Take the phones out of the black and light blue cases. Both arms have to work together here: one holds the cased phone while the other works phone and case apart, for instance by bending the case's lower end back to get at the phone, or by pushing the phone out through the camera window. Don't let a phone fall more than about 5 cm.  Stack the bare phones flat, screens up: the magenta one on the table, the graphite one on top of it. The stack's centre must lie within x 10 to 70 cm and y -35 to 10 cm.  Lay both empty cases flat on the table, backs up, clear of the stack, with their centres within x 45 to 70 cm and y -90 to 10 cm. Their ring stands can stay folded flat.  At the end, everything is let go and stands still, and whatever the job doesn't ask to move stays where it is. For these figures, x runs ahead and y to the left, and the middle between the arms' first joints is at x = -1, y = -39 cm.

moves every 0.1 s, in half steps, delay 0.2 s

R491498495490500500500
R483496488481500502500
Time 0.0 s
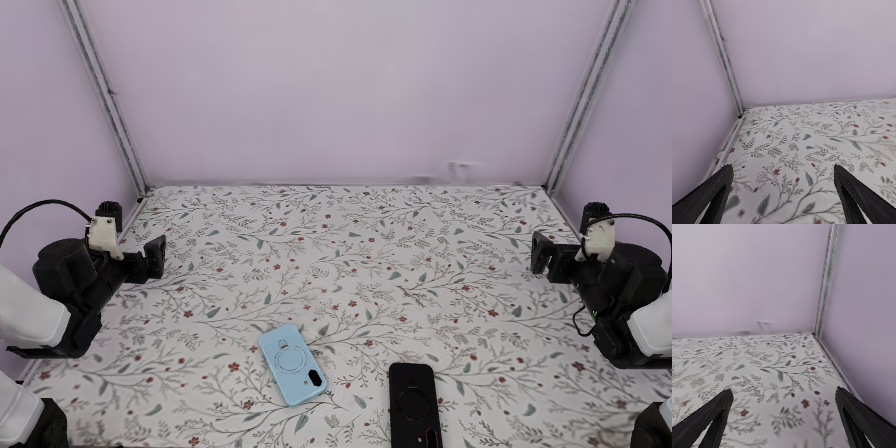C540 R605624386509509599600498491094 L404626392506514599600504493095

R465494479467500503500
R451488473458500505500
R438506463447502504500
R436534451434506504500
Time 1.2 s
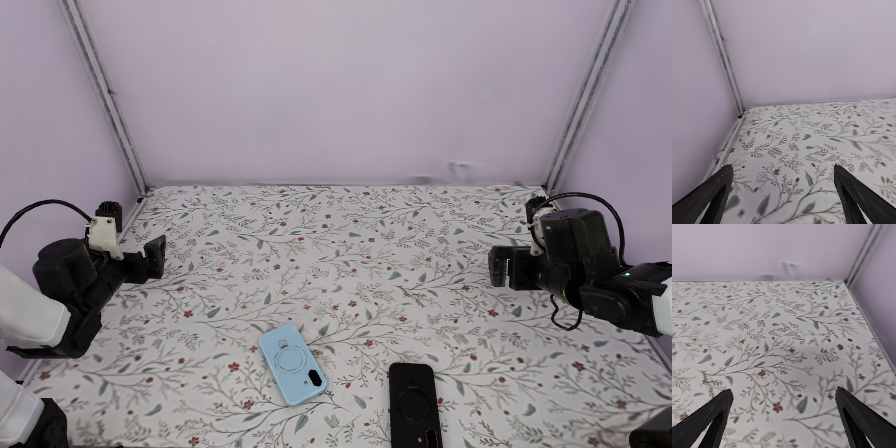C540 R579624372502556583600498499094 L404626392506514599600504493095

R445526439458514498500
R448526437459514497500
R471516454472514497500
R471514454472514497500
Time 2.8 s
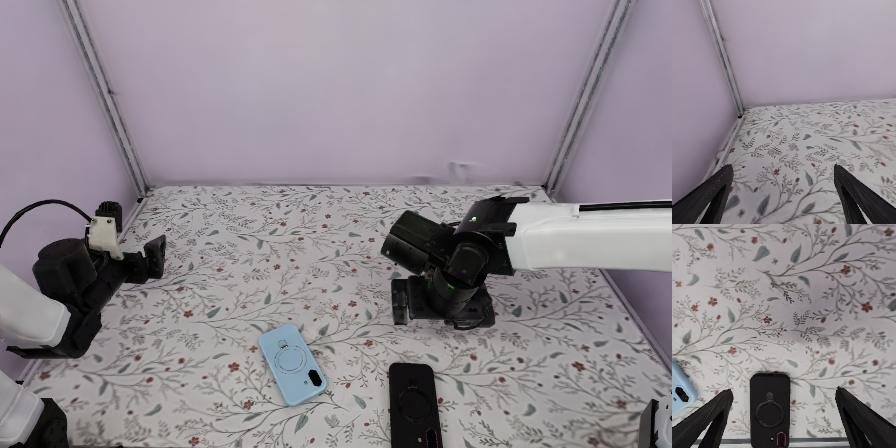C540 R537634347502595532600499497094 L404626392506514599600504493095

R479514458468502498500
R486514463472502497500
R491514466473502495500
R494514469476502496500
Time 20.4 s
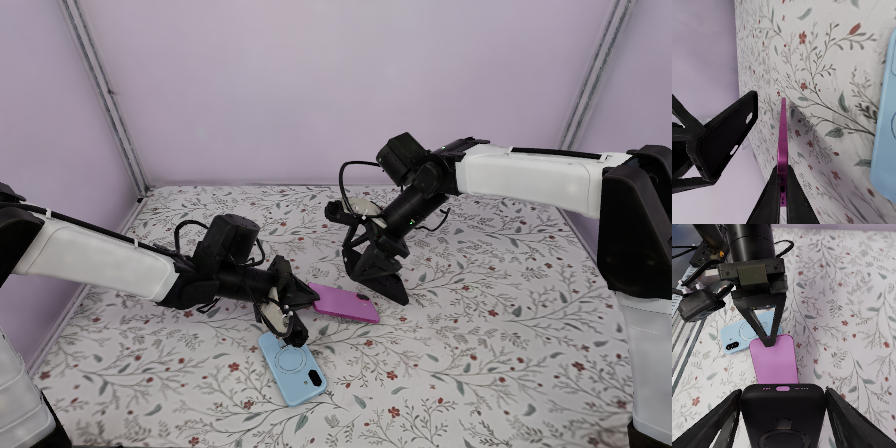C540 R507623372432573490487501599075 L489637364580555521449583477008

R575468586506538495490 L492448506424460468493
R572466588508538497490 L508458497399446460493
R569468591509536498490 L514464489381436456493
R564470595509534498490 L515460493370426452493
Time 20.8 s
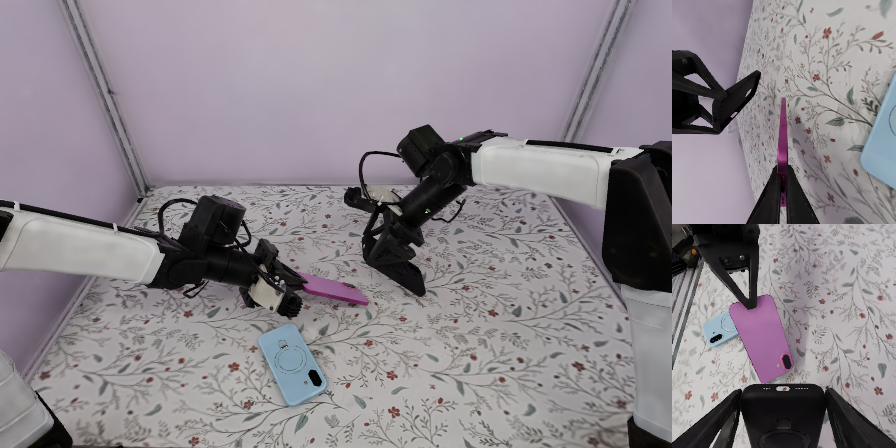C540 R516623381434575499503504600075 L484633368579557522460576449008

R562476599509534498490 L516460495364422450493
R561488600509534498490 L518458496361418449493
R561508600505534496490 L519456498360416448493
R561528600502534493490 L519456498360416448493
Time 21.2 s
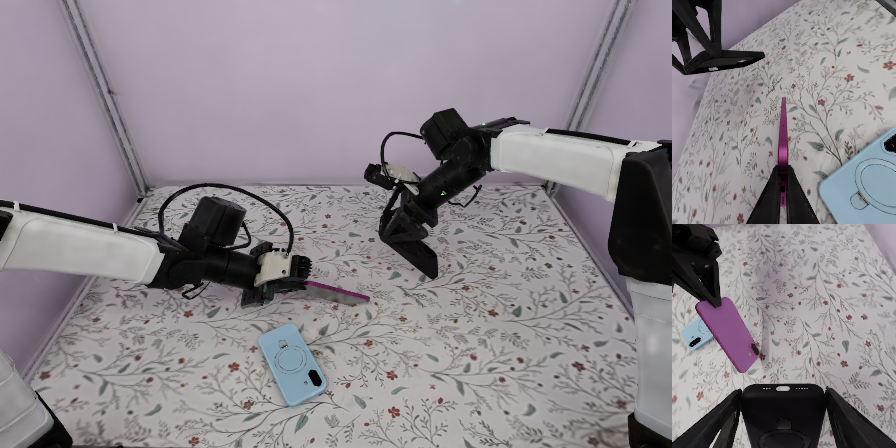C540 R523620391434574509516502599075 L483634366579558520491543410008

R559538604499534493490 L519454498360416448493
R556540604499534493490 L519454498362416448493
R554538605502534493490 L517456499364418450493
R552540604503530495490 L517456499372422451493
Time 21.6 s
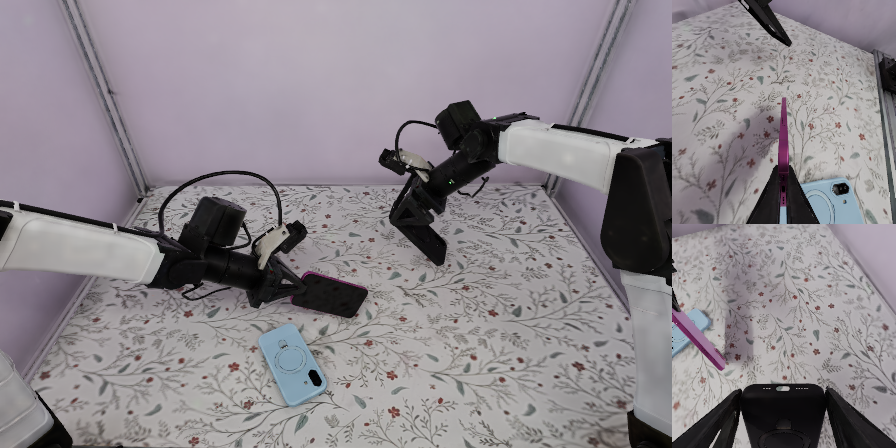C540 R531621404436574521532502595075 L484634365580557519541472413008

R546546604503528495490 L517456499379428453493
R533554596503522495490 L501448524412452465493
R520560586502518493490 L483442546440478476493
R512552567502512493490 L479442554468494482493
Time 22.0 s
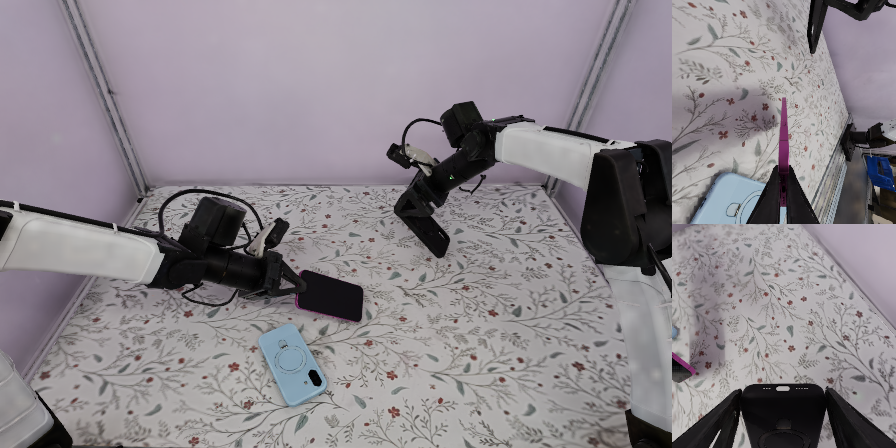C540 R536626417439574528544502590075 L484633364580557519559427467008

R502550552502510493490 L470454562477508490493
R494550541503506495490 L466478547474520500493
R487552538503506495490 L462488542471530505493
R483566539505506496490 L455492546469534509493
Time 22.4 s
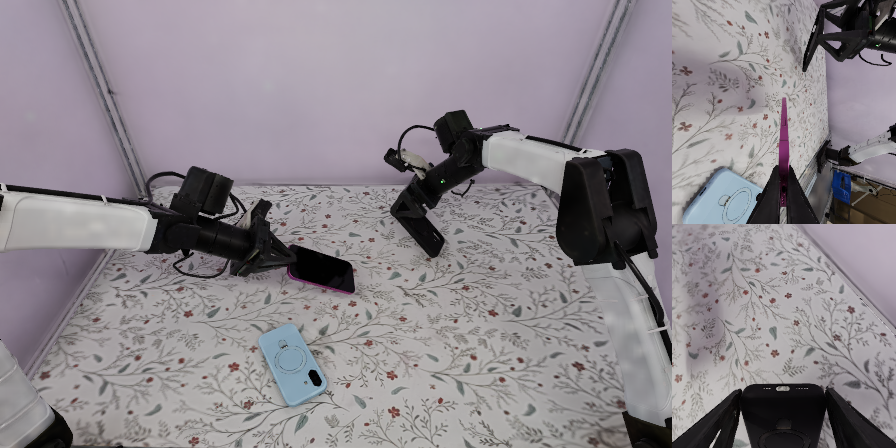C540 R535633424441575530548502588075 L480626374581555519558420486008

R477578536503504495490 L450498540467540510493
R483568526503502495490 L464502513469536506493
R492566522502504493490 L471522495473530501493
R501560517502504493490 L475532479475524497493
